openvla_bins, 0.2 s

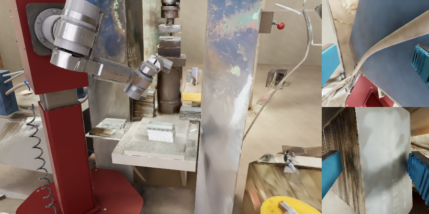R -96 -80 1305, -20 44 88, 20 -86 47, 67. L -444 -449 1324, 48 67 57, 84 -17 -51, 74. Camera 550, 0 -93 -37

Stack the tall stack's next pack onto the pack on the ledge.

127 128 124 132 128 126 204 128 128 128 128 128 128 255
